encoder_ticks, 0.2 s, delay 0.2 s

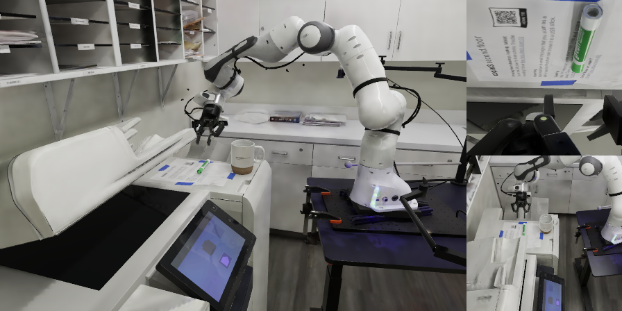R joints -33 32 10 -95 44 105 -128, 633 -102 80, 12 75 -65, -99 16 0, 44. Camera 390 1055 454, 10 -93 -35, -99 -10 -1
1669,2416,2156,973,2551,3244,594,44

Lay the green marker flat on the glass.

1645,2462,2153,973,2554,3232,537,44
